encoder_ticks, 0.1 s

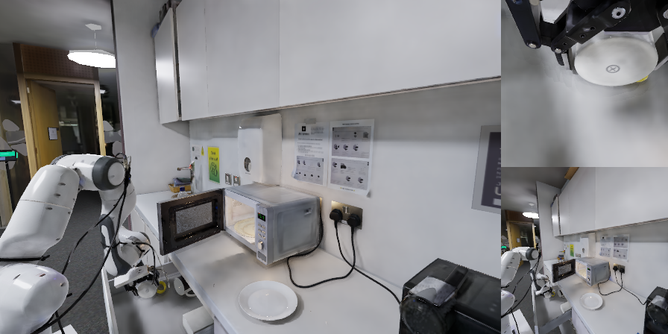R joints 23 29 5 -132 -80 165 50, 447 270 -167, 34 -6 -94, 76 -57 31, 88. Camera -57 -754 548, 77 62 -14, 63 -78 -1
2310,2375,2110,549,1135,3931,2619,88

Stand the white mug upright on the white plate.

2308,2363,2112,540,1144,3929,2609,88
